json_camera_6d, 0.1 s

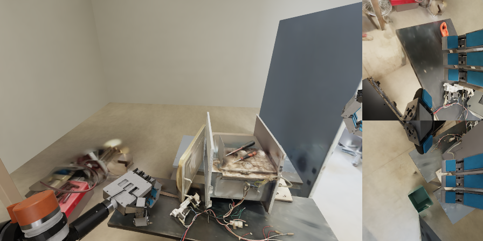R 609 45 539, 20 96 22, 19 18 -96, 35, tips -99 -64 137, -99 -112 135, -73 -128 132, -46 -142 128. L -127 328 618, -9 88 47, 4 -47 88, 41, tips -100 64 136, -102 120 137, -74 133 135, -44 142 127. Base. Camera 675, 1 -90 -43
{"right": {"position": [0.609, 0.045, 0.539], "rotation": [0.962, -0.231, 0.148, 0.192, 0.183, -0.964], "gripper": 0.035, "thumb": [-0.099, -0.064, 0.137], "index": [-0.099, -0.112, 0.135], "middle": [-0.073, -0.128, 0.132], "ring": [-0.046, -0.142, 0.128]}, "left": {"position": [-0.127, 0.328, 0.618], "rotation": [-0.995, -0.100, -0.012, 0.037, -0.472, 0.881], "gripper": 0.041, "thumb": [-0.100, 0.064, 0.136], "index": [-0.102, 0.120, 0.137], "middle": [-0.074, 0.133, 0.135], "ring": [-0.044, 0.142, 0.127]}, "base": [0.000, 0.000, 0.000]}

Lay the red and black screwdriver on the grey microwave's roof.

{"right": {"position": [0.609, 0.045, 0.539], "rotation": [0.962, -0.231, 0.147, 0.192, 0.184, -0.964], "gripper": 0.036, "thumb": [-0.100, -0.064, 0.137], "index": [-0.099, -0.111, 0.135], "middle": [-0.073, -0.127, 0.132], "ring": [-0.046, -0.141, 0.128]}, "left": {"position": [-0.127, 0.328, 0.618], "rotation": [-0.995, -0.101, -0.013, 0.036, -0.472, 0.881], "gripper": 0.041, "thumb": [-0.100, 0.065, 0.136], "index": [-0.102, 0.120, 0.137], "middle": [-0.073, 0.133, 0.134], "ring": [-0.043, 0.141, 0.127]}, "base": [0.000, 0.000, -0.013]}
